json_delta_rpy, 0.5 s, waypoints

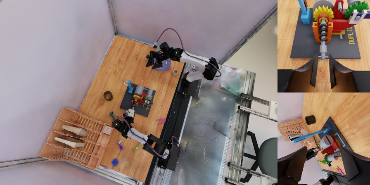R 326 -270 197, 74 31 -59, -48 -38 -79, 83. L 347 95 84, 3 -94 -34, -100 -3 1, 22. Camera 214 303 1349, 10 -28 -95, -94 -34 0

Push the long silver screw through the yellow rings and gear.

{"right": {"position": {"x": -0.2, "y": -0.5, "z": -1.3}, "rotation": {"roll": 0.0, "pitch": 0.5, "yaw": -0.3}, "grip": 1.00}, "left": {"position": {"x": 2.4, "y": -27.4, "z": -0.1}, "rotation": {"roll": 0.1, "pitch": -0.7, "yaw": 0.0}, "grip": 0.00}}
